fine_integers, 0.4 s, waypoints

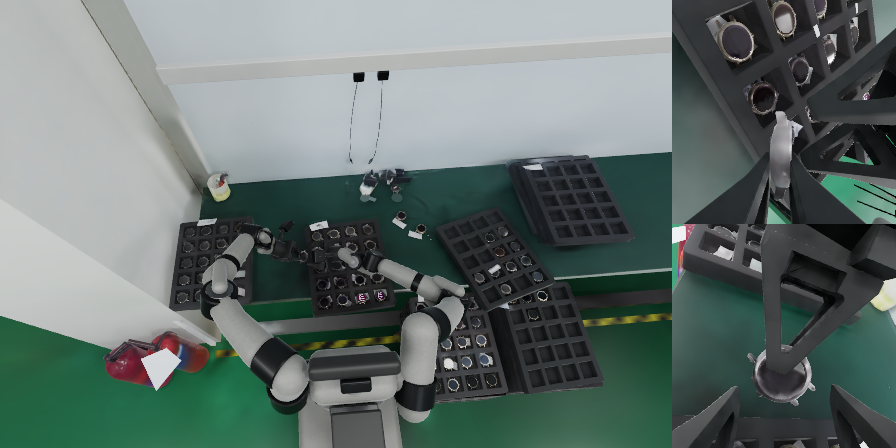R 445 99 130, 22 87 -44, 90 0 45, 57. L 445 136 127, -4 -66 -75, -32 -70 63, 11. Camera -90 33 1316, 49 -3 -87, -9 -100 -1
44550,9851,12961,-14323,-18839,-13541,5731,44549,13563,12704,23898,-4184,990,1134

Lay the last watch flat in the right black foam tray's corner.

44872,11559,12335,-13739,-18990,-13759,5830,44536,13543,12704,23894,-4189,986,0
